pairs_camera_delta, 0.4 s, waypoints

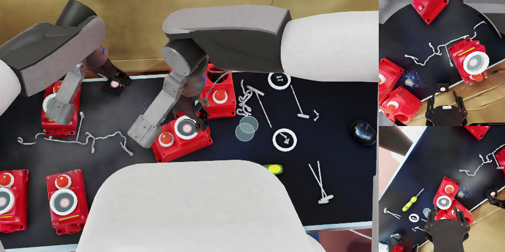R -4 -17 975, 0 41 91, -74 -61 27, 52. L -177 -110 1067, 8 21 97, -90 -41 17, 61. Camera 991, 0 -39 -92

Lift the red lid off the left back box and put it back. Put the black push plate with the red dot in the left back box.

R: position x=+2 y=-50 z=+21 rotation rx=+0.8 ry=-10.5 rz=-24.8 grip=-14 | L: grip=-1
